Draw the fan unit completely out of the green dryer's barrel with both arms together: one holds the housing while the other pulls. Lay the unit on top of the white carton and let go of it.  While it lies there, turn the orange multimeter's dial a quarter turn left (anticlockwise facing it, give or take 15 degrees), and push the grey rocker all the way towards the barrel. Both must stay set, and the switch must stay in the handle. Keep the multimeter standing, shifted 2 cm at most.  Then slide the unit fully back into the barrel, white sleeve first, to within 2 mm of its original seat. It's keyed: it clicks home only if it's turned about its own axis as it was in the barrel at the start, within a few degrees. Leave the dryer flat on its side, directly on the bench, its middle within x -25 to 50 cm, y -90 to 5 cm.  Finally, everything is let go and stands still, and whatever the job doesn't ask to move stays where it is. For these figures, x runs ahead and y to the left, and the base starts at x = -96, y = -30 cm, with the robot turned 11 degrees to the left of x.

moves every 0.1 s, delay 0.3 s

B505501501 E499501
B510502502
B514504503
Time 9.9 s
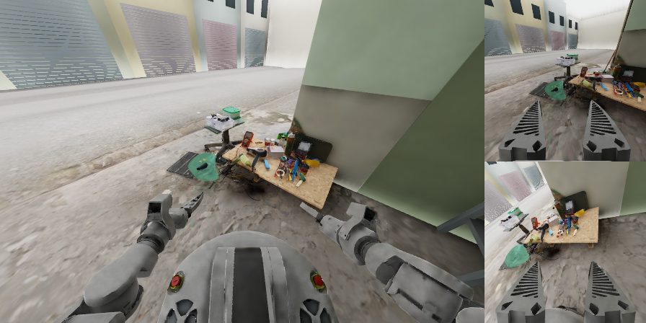C539 R574630329503564577586537466118e542592194 L440619343498538592600502501119e434581180 E500539

B518505503
B520506504
B521506504
B521506504
B521506504
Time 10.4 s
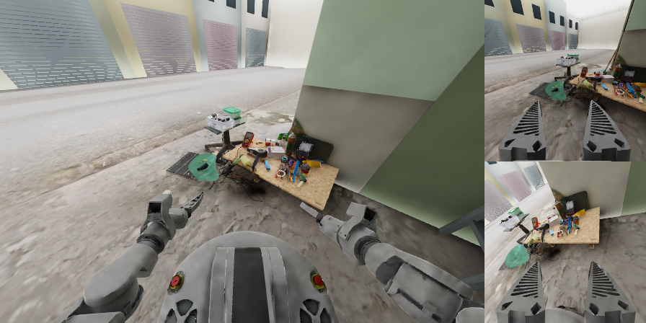C539 R577629329502564577587537467118e545590194 L442618343498538592600502502119e437580179 E500539

B521506504
B521507504
B522507504
B522507504
B522507504
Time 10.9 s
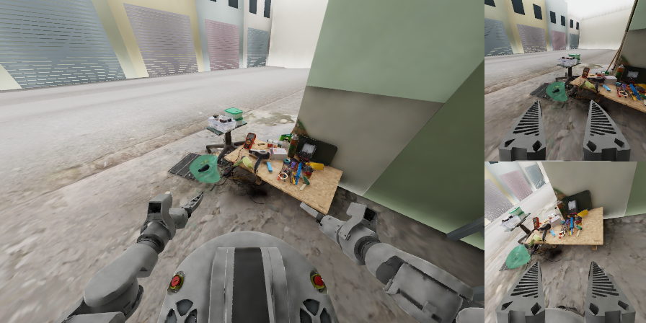C539 R577628324502564577587537467118e545589188 L443617337498538592600502502119e438579174 E500539

B522506504
B521506504
B521506504
B521506504
B521507504
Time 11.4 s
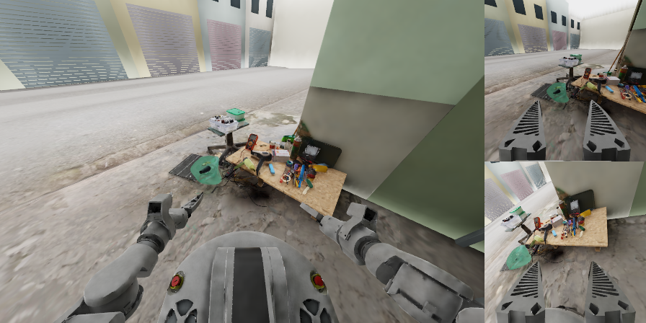C538 R575623333501564577587537468118e545584197 L440612345496538592600502503119e438574182 E500539

B521507504
B522507504
B522506504
B522506504
B522506504
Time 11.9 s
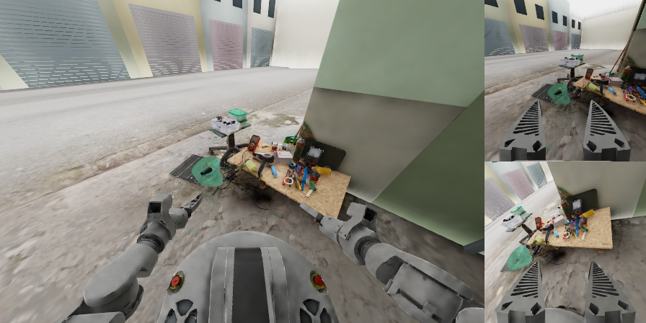C538 R577628330502564577587537467118e545589194 L442617343497538592600502502119e438579179 E500539

B521506504
B521507504
B521507504
B521507504
B522506504
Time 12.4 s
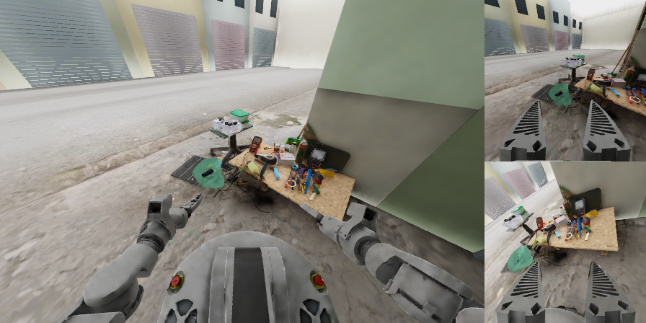C539 R577630328502564577587537467118e546591193 L443619342497538592600502502119e438581178 E500539

B522506504
B522506503
B521506504
B521507504
B521507504
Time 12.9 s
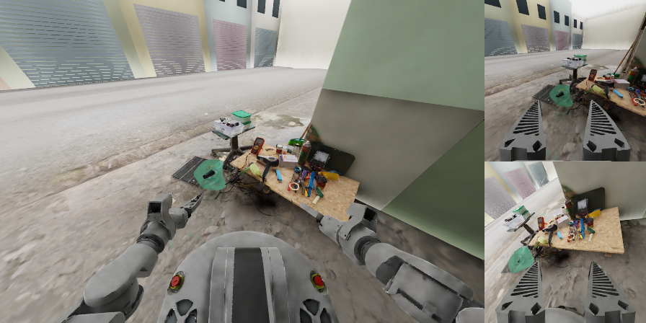C539 R575626327503564577586537466118e543587191 L441615341498538592600502501119e435577178 E500539

B521507504
B522506504
B522506504
B522506504
B522506504
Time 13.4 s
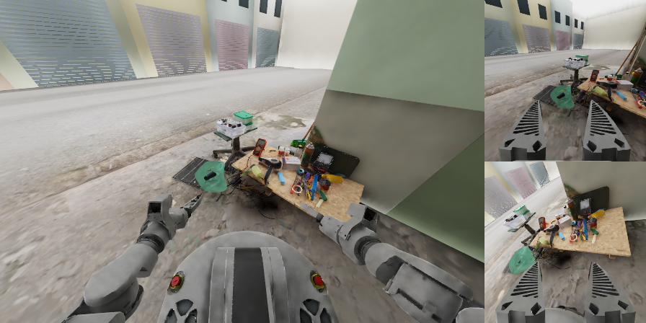C539 R578629328503564577587537466118e546590193 L443618343498538592600502501119e438580179 E500539

B521506504
B521506504
B521507504
B521507504
B522507504
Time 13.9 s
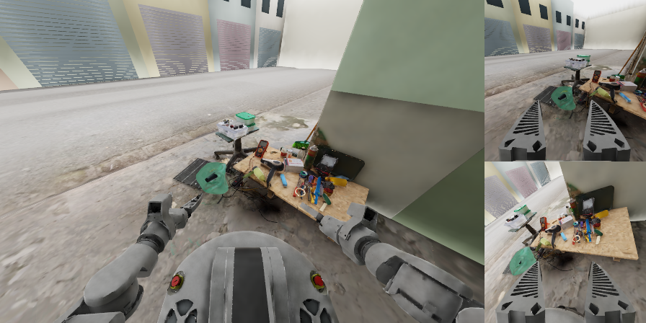C539 R577628330502564577587537467118e545589194 L443617344498538592600502502119e438579180 E500539

B522506503
B522506503
B522506504
B521506504
B521507504
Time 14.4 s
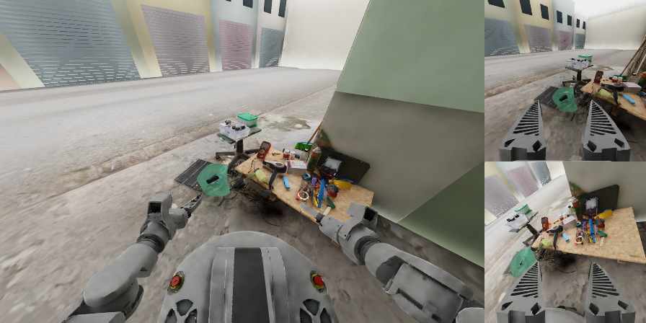C539 R576629327503564577587537466118e544590192 L442618341498538592600502501119e436580178 E500539

B521507504
B521507504
B522506504
B522506504
B522506504
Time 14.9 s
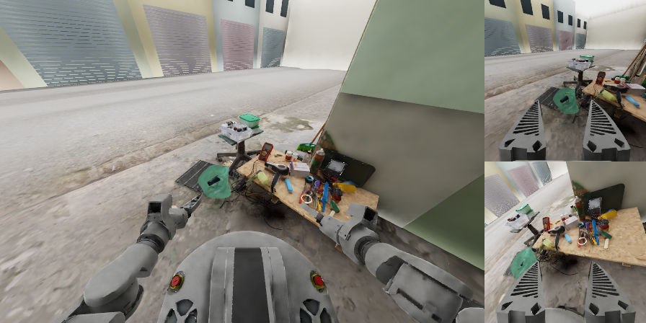C539 R575629327503564577586537466118e543591192 L441618341498538592600502501119e435580178 E500539

B522506504
B521506504
B521506504
B521506504
B521507504
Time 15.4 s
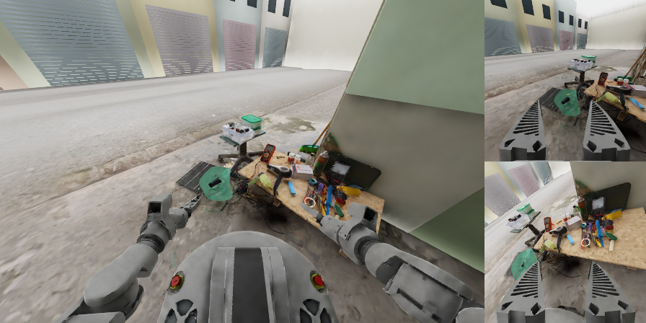C538 R576629330502564577587537467118e545590194 L442618343497538592600502502119e438580179 E500539

B522507504
B522507504
B522506504
B522506504
B521506504
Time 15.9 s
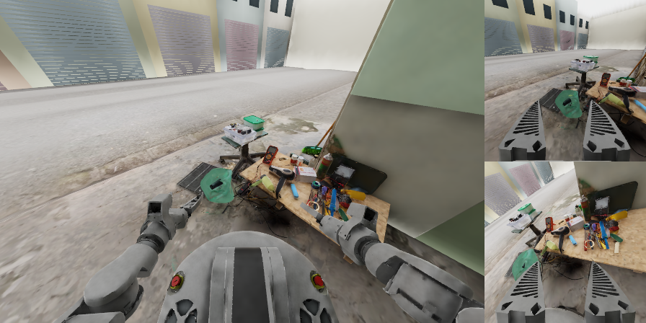C539 R576628327503564577586537466118e543589191 L441617341498538592600502501119e435579178 E500539

B521506504
B521506504
B521506504
B522506504
B522506504
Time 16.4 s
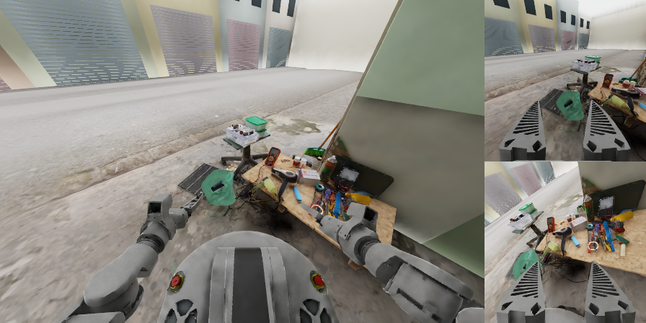C540 R579631325502564577587537467118e548592189 L444620338497538592600502502119e441582174 E500539

B522507504
B522507504
B522507504
B521506504
B521506503
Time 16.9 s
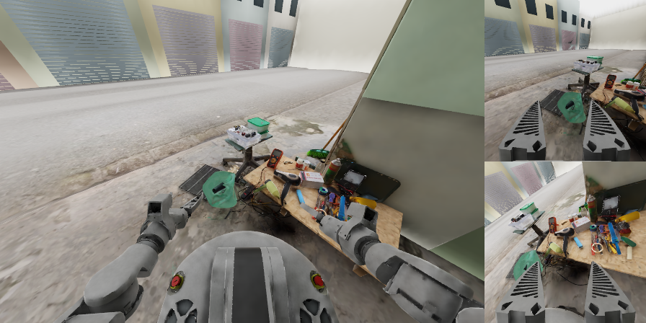C538 R576630329503564577586537466118e544591194 L442619343498538592600502501119e436581180 E500539

B521506504
B521506504
B522506504
B522506504
B522506504
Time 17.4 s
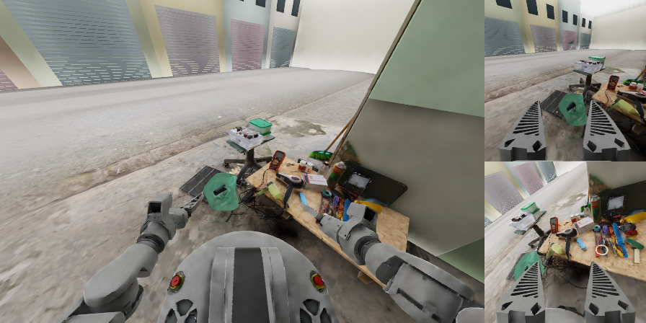C539 R574631325504564577586537465118e540592190 L439620341499538592600502500119e432582178 E500539

B522506504
B522506504
B521507504
B521507503
B521507504
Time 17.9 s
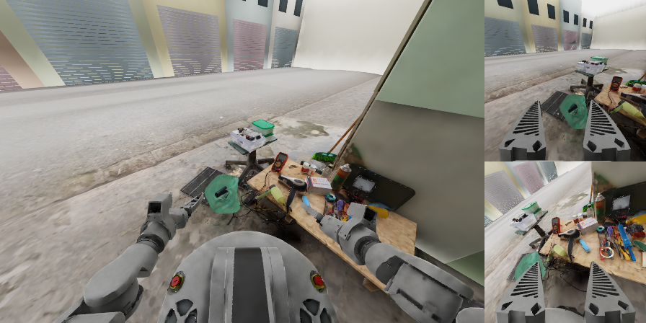C539 R578629328502564577587537467118e547590192 L443618341497538592600502503119e440580177 E500539

B522506504
B522506504
B522506504
B522506504
B522506504
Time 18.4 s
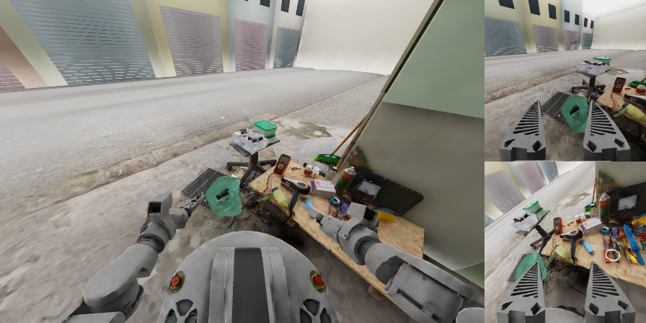C538 R578630326502564577587537467118e546591191 L443619340497538592600502502119e439581176 E500539

B521506504
B521506504
B521506504
B521506504
B522506504
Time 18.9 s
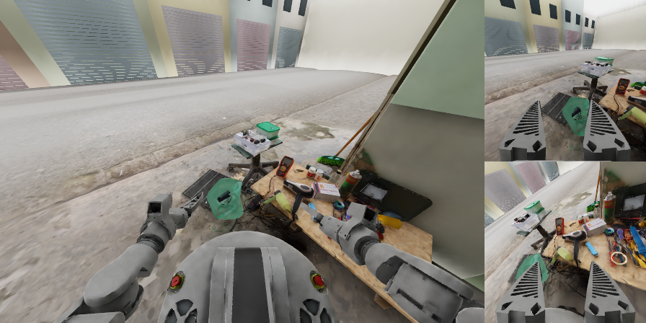C539 R576628325504564577586537465118e543589190 L442617341499538592600502500119e435579178 E500539

B522506504
B522506504
B522506503
B522506504
B522507504
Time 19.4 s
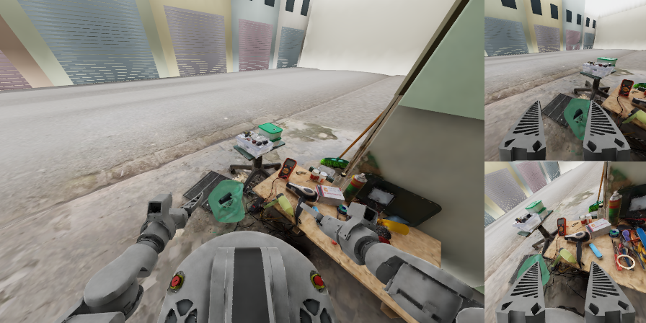C539 R578629329501564577587537468118e548590193 L443618341496538592600502503119e441580177 E500539

B522507504
B521507504
B521506504
B521506504
B522506504
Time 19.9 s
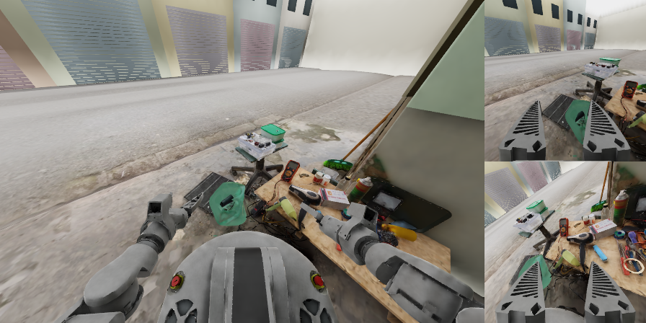C539 R579629328503564577586537466118e545590193 L444618343499538592600502501119e438580180 E500539

B522506504
B522506504
B522506504
B522506504
B521506504
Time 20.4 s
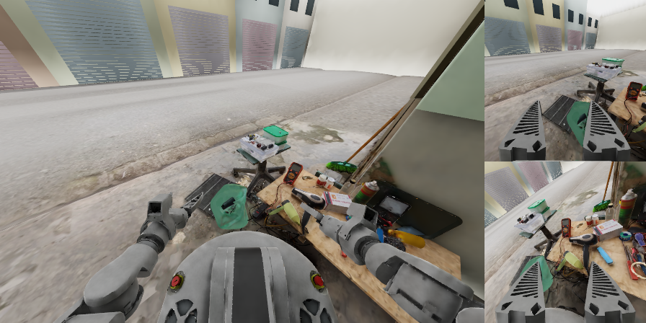C538 R580630329502564577587537467118e548591194 L445619343498538592600502502119e441581179 E500539

B521506504
B521506503
B522506503
B522506504
B522506504
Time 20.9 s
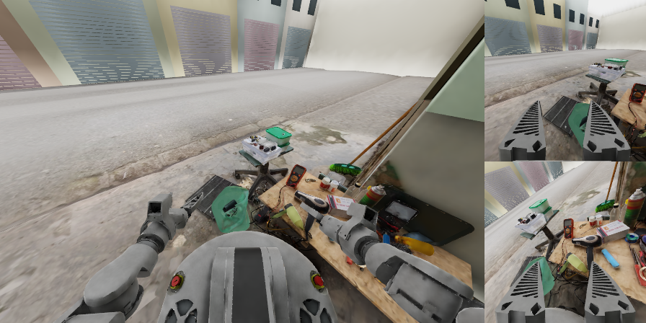C539 R577627327502564577587537467118e545588191 L442616341498538592600502502119e437578177 E500539

B522506504
B522506504
B522506504
B521506504
B521506504
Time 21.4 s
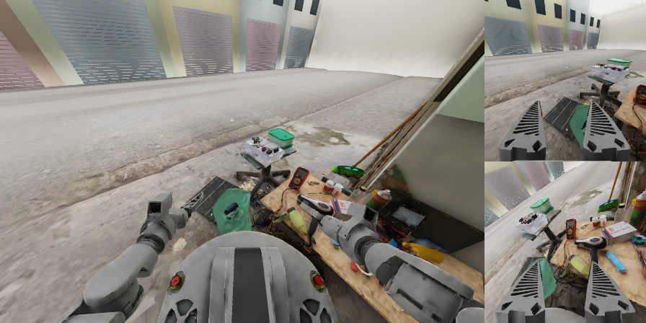C539 R577629330502564577587537467118e546590194 L442618343497538592600502502119e439580179 E500539

B521506504
B522506504
B522506504
B522506504
B522506504
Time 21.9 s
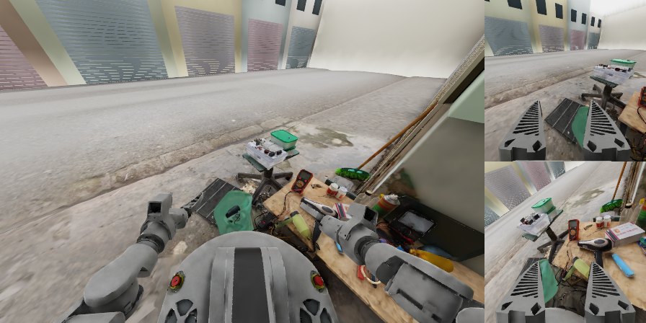C539 R580630333502564577587537467118e549591197 L446618346498538592600502502119e441581183 E500539

B522506504
B522506504
B522506504
B521506504
B521506504
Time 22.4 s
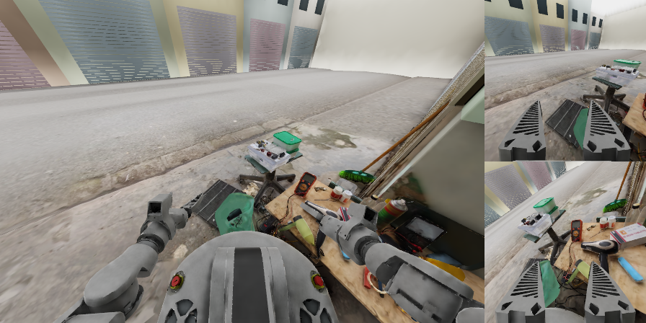C539 R574631330503564577587537466118e542592195 L439620344498538592600502501119e434582181 E500539

B516505503
B512504501
B508503500
B505502500
hold
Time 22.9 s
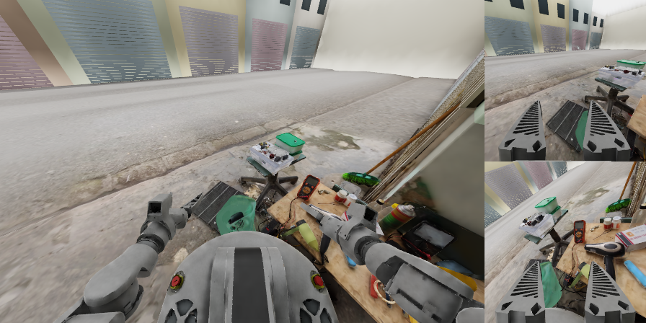C539 R575629325503564577586537466118e542590190 L440618340498538592600502501119e435580176 E500539

hold
hold
R501502501500499500460 L506504501498502498460
R501504502500497501460 L513508503496504496460
R502506504500495501471e529506499 L524515506493508492476
R502507505500494502495e538506496 L532520508490511490500
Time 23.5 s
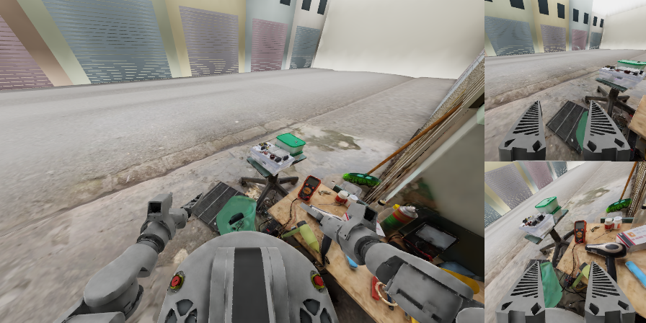C538 R576629331503564577586537466109e544590196 L442618346499539592600502500109e435581183 E500539

R507510506500493501500 L541524509488513488500
R507512507500491501500 L549525510488514487500
R506513510500489502500e548503505 L551526510488514488500
R506516510499488502500e554500505 L552526510488514489500
R510518511499487501500 L553525508488513491500
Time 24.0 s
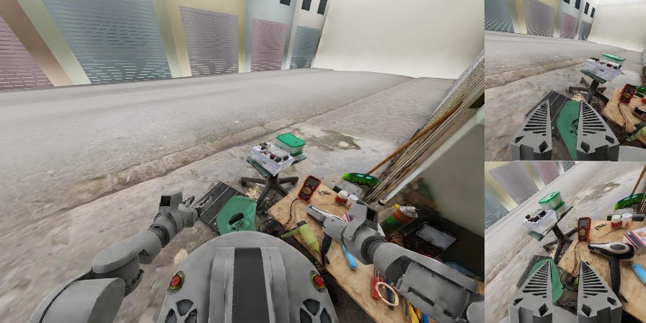C538 R578633333493564577588540475069e558593196 L458629348522552583597483484074e432591195 E500539

R510519513499486501500 L556524506488513492500
R513520514498486500500 L557522504487512494500
R513519516498487499500e553492525 L556521503487511496500
R513519517497487498500e551490529 L554521501487510500500
R512520516495487497500 L554525498485510502500e472493575
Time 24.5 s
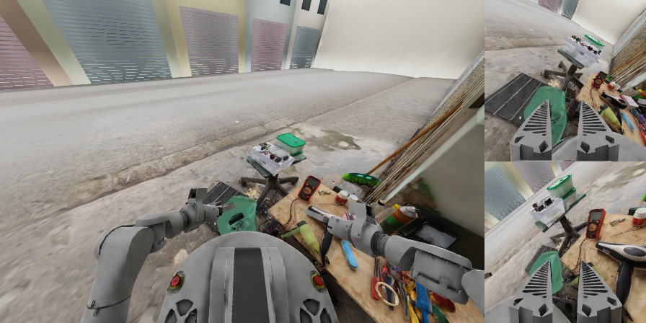C538 R580643337473564572590544494069e582593201 L486643350550562561587461469074e429602222 E500539

R513519518494488496500 L560526495483510504500e489493583
R513519518494489496500 L561524496483509506500e509494585
R514517519493489496500 L561520497483506508500e534497579
R515516519492490495500e534481549 L561515498484504509500e544493572
R517514520492490495500e531478552 L565510496485501509500e504461595
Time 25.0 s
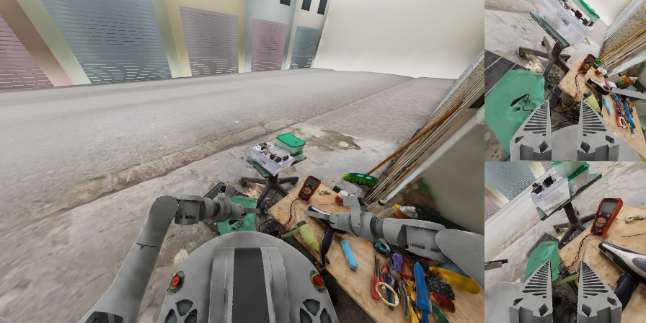C538 R585654344460571559590542511069e604589217 L515653346559572537580451466074e423602250 E500539

R517513521492490495500 L560508497487497508500
R519510522492491494500 L541519506488490511500e501425604
R518507521492492494500 L541523510489486512500e533431587
R516504519493493494500 L547521514492481510500e553452558
R513501518494494494500e503486544 L554513517496480505500e563475528
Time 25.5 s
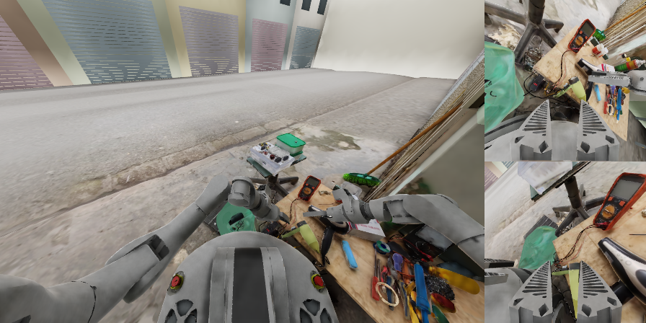C538 R589666349455581537589539521069e617582241 L549660335553584511583451472074e433592286 E500539

R508500513495495495500e501488536 L560509506499480499500
R509498512496496496500 L560514496501480496500
R505499508496497497500 L552517489502482494500
R502499506497498497500 L543516489502485493500
R500499504498498498500 L528511491502489495500e525506485
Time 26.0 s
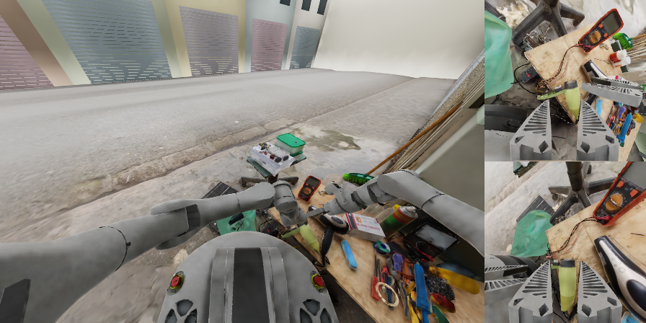C538 R593673351460590519590535527069e619576261 L573671337541590516590457505074e454578305 E500539

R499500501 L518508493501493497500
R500498502e503494505 L509501501501496498500
Re503494503 L504499501
R503496505
R501498504
